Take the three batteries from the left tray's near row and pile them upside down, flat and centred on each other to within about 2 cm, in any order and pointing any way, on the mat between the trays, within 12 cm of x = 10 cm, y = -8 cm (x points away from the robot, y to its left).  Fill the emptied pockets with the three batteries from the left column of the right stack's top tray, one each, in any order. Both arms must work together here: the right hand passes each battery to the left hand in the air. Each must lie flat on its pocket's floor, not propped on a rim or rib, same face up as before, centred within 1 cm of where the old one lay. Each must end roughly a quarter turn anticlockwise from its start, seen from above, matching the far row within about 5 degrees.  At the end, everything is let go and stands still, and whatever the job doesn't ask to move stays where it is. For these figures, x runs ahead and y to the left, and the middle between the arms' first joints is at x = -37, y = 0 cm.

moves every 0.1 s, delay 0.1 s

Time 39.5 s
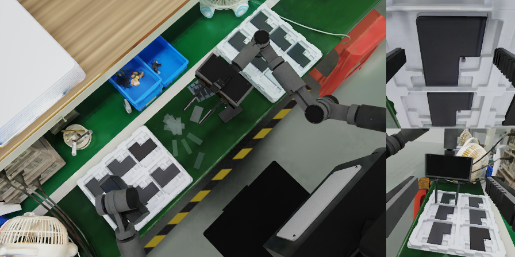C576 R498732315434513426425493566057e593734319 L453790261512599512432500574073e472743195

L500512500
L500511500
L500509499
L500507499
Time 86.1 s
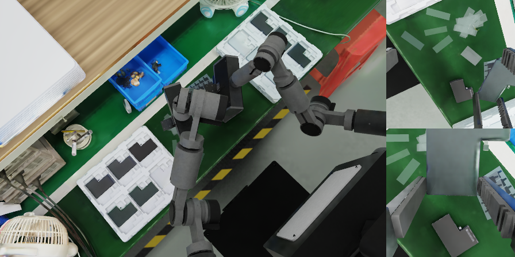C576 R510757336459591501493496600043e588731310 L491738309495600508467491594087e493701246

R487469425505474505490e491491475
R494484460502487502490e495494486
R499497494
hold
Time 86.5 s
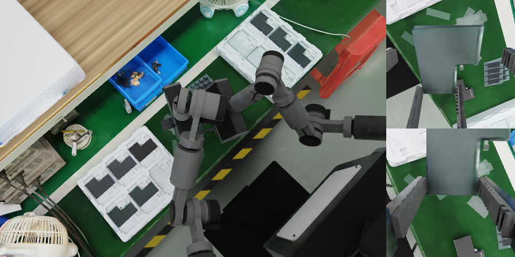C576 R504747311455589493464489593043e585728301 L491738309495600508467491594087e493701246

hold
hold
R499495500
R499489499
R499488499500500501490
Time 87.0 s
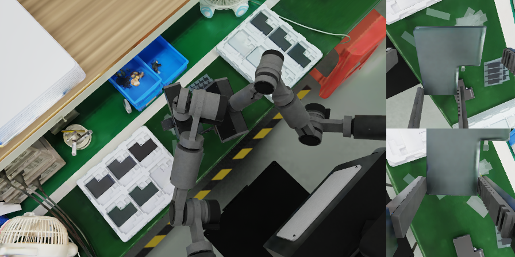C576 R504746311455589493464489593043e584727302 L491738309495600508467491594087e493701246

R499489499
R499491499
R499492499
R499495499e500499508
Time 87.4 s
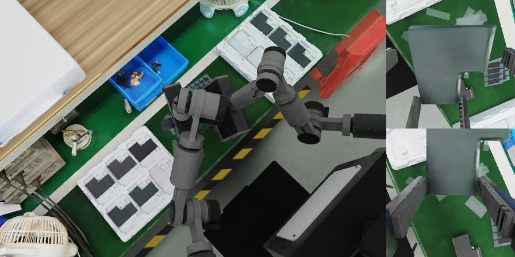C576 R504741311454589493464489593043e583725302 L491738309495600508467491594087e493701246

R499497499e500500509
hold
hold
hold
